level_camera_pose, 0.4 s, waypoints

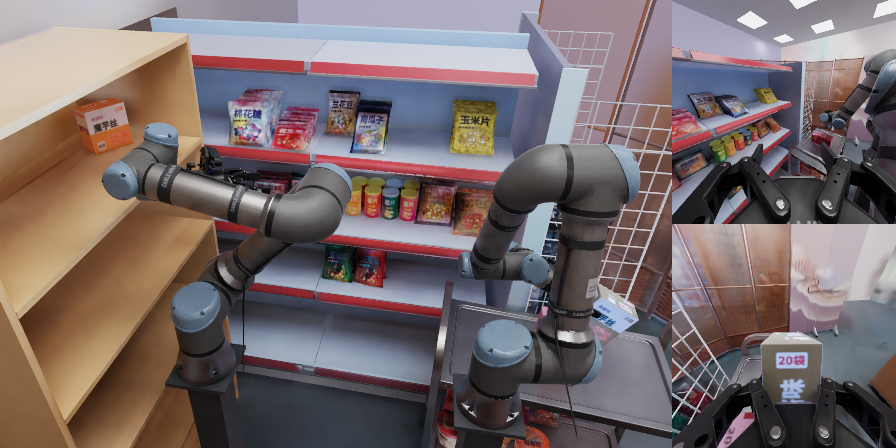R 742 972 1074, 86 46 -24, -27 -1 -96, 67. L -188 630 1180, 90 19 40, 41 0 -91, 88. Camera 1272, 0 54 84, 100 0 0
R686743518586546476473499404067 L453657545590519540541500409088

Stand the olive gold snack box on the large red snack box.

R674746521596512474474500404027 L453658545590520540541500409087
